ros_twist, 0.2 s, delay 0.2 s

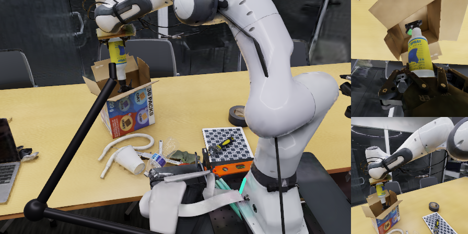R 719 436 409, 41 -2 -91, -7 100 -6, 66. Camera -510 338 922, 79 -11 -60, -13 -99 0

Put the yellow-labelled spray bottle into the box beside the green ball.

twist: {linear: {x: -0.001, y: -0.002, z: -0.148}, angular: {x: -0.01, y: 0.00, z: 0.01}}
gripper: {position: 0.026}
